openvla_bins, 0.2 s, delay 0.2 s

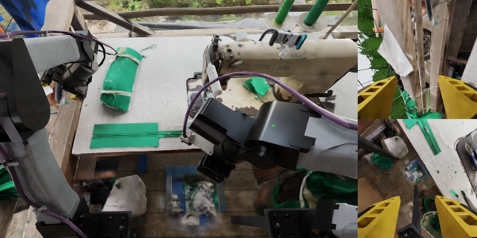R 85 99 471, -18 32 93, 50 -78 37, 60. L -396 -97 606, -78 30 55, 63 38 68, 73. Camera 566, 0 -47 -88

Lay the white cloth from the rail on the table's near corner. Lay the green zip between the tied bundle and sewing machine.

119 125 138 127 125 116 154 128 128 129 128 128 128 192
